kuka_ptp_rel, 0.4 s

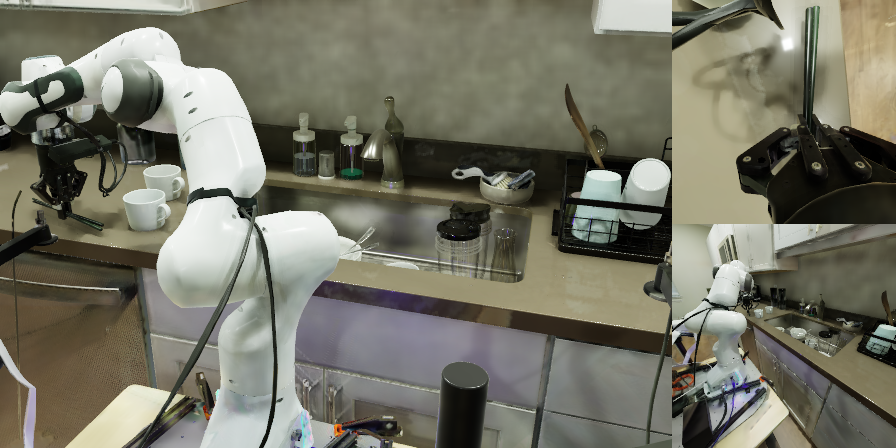R joints 44 45 23 -69 -17 111 -7, 376 645 26, -2 0 -100, -97 25 2, 12. Camera -741 -364 604, 87 28 -40, 31 -95 0

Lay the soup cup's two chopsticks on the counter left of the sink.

PTP_REL {A1 -0.04, A2 -0.05, A3 0.03, A4 -0.11, A5 0.05, A6 0.03, A7 0.03}
GRIP(0.4)
